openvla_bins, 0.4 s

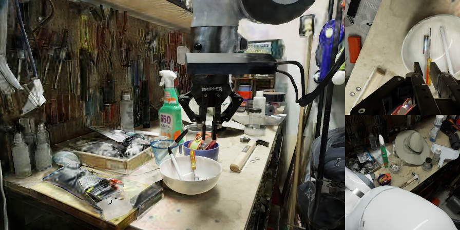R 78 41 513, 1 95 32, -100 1 -1, 19. Camera 266, -2 -98 -19

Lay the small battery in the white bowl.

128 128 128 128 128 128 53
